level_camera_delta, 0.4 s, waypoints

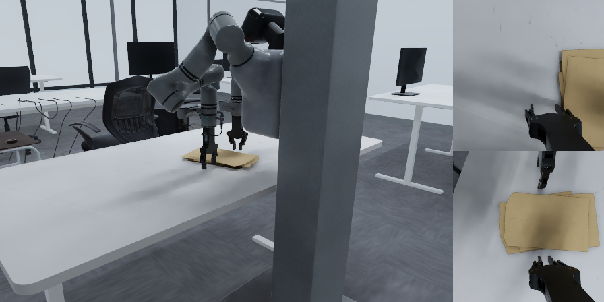R 47 415 1447, 0 100 0, -88 0 47, 24. L -63 414 1230, -1 100 -2, 47 2 88, 64. Camera 445, 0 29 96, 100 0 0

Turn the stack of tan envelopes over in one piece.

R500516496500499500499 L502514502501499500500
